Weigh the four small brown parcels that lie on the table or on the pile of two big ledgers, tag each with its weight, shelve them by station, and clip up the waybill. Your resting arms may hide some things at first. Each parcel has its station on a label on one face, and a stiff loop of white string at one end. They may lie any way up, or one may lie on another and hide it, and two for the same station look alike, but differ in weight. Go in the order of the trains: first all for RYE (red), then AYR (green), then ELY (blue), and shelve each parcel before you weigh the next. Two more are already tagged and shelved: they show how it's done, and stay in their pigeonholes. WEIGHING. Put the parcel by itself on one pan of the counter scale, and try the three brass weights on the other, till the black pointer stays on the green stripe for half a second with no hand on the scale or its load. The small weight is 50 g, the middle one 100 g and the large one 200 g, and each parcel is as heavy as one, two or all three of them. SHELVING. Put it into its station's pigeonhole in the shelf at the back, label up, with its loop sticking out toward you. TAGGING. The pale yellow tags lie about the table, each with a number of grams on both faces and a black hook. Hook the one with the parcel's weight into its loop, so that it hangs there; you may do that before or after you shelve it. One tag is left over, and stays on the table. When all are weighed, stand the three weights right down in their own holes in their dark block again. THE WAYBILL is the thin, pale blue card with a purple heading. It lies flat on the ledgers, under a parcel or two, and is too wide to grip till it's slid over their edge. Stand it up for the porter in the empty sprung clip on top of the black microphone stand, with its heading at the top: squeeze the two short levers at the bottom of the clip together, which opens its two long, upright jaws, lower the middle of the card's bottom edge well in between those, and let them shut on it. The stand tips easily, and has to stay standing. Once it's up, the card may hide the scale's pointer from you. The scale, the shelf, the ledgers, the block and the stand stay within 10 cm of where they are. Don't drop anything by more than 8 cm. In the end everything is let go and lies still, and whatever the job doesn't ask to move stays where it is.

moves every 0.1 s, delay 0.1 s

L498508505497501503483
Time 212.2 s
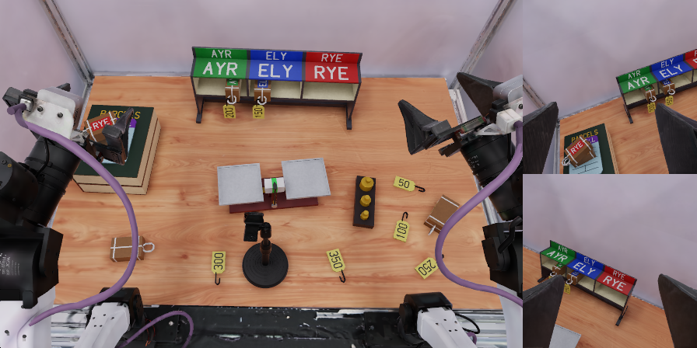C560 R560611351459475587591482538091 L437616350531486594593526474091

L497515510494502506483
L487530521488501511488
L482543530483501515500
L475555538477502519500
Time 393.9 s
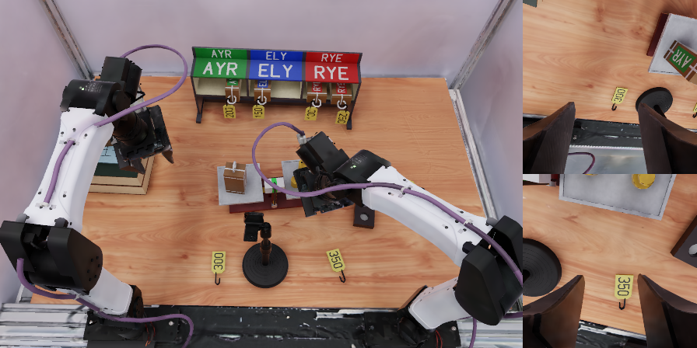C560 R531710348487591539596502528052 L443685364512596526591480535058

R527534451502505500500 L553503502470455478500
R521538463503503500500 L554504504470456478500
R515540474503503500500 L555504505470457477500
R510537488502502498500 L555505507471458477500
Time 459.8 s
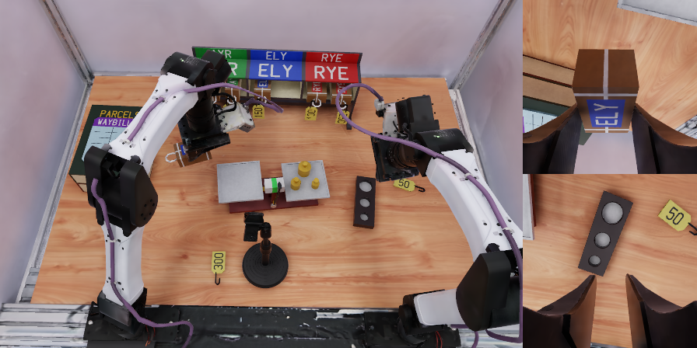C560 R568701367490587548598500520029 L460699380499600504531504405044

L562518475494487503490
L555525483494489503490
L534524489495491504490
L518519493496493503490
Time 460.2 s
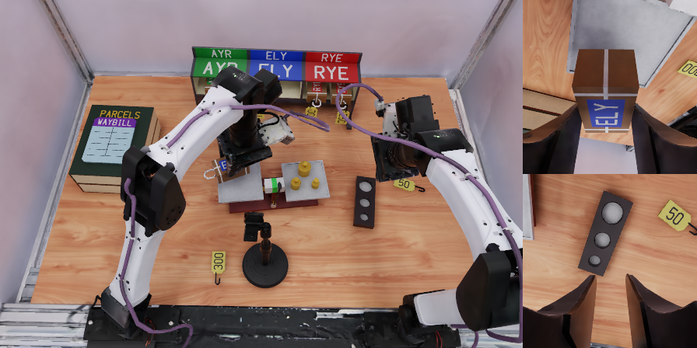C560 R568701367490587548598500520029 L481705374498600500537501407044

L505508495497495503490
L501501496498496502490
L499500496498497502490
L499500496498498502490
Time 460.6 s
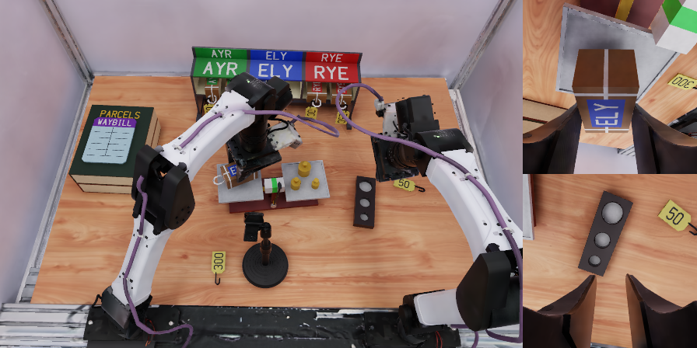C560 R568701367490587548598500520029 L484708373497600499540500408044

L499500497498498502490
L499500497498498502490
L499500497
L498499496
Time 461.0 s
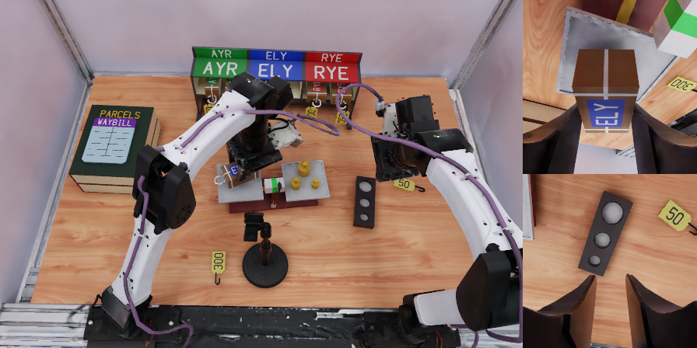C560 R568701367490587548598500520029 L485709373497600499542500409044

L497499495
L497498496
L499499498
hold
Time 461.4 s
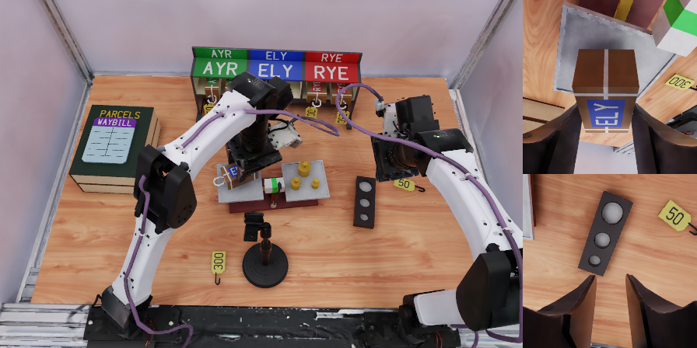C560 R568701367490587548598500520029 L484709372496600497543499410044

hold
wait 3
L501506500500501502490
L501512500499501504490
L501515499498501504490
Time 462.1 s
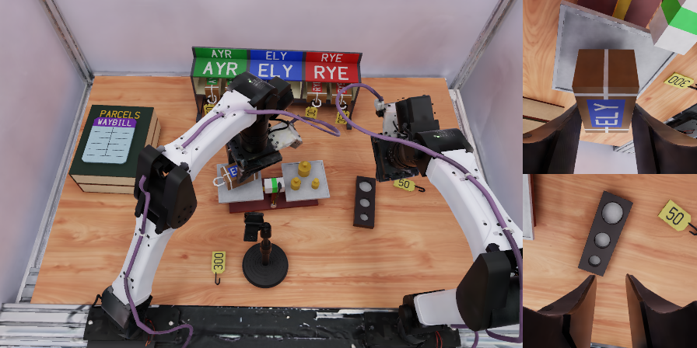C560 R568701367490587548598500520029 L484709372496600497542499409044

L500516499498501503490
L498510500
L498505501
L497504501
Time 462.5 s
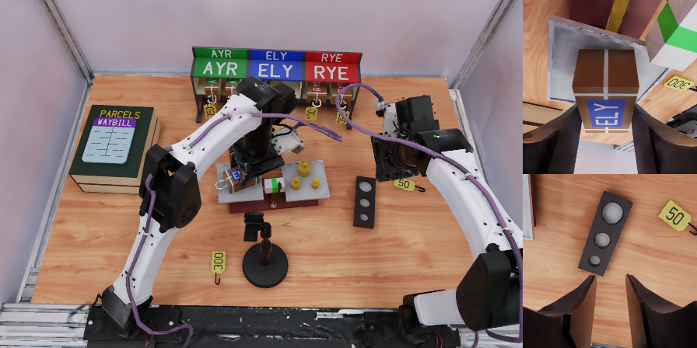C560 R568701367490587548598500520029 L485712372493600495541498409044

L497504501
L497504501501500501523
L497504501501500501523
L497503501501500500520
